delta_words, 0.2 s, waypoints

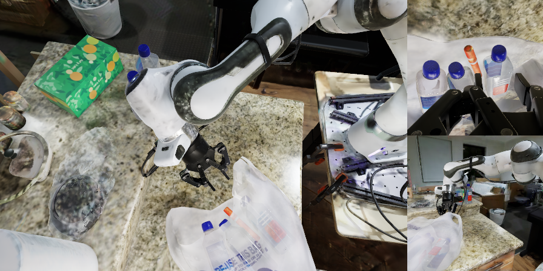R 50 686 203, 52 76 -39, 80 -27 53, 44. Camera 808, 1 90 44, 100 -1 0

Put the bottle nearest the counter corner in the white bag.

done
